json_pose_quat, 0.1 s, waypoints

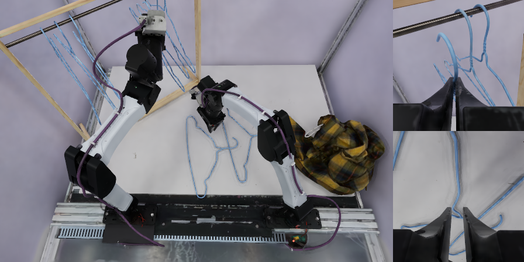R 351 -4 77, 7 24 -97, 64 -76 -15, 17. L 476 190 497, 94 8 34, 15 -97 -19, 4. Camera -160 16 962, 49 4 -87, 3 -100 -3
{"right": {"position": [0.351, -0.004, 0.077], "rotation": [0.104, -0.934, -0.332, -0.075], "gripper": 0.017}, "left": {"position": [0.476, 0.190, 0.497], "rotation": [0.116, -0.575, 0.034, -0.809], "gripper": 0.004}}

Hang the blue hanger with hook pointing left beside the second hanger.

{"right": {"position": [0.351, -0.004, 0.075], "rotation": [0.065, -0.926, -0.357, -0.103]}, "left": {"position": [0.484, 0.192, 0.515], "rotation": [0.139, -0.566, 0.049, -0.811], "gripper": 0.000}}
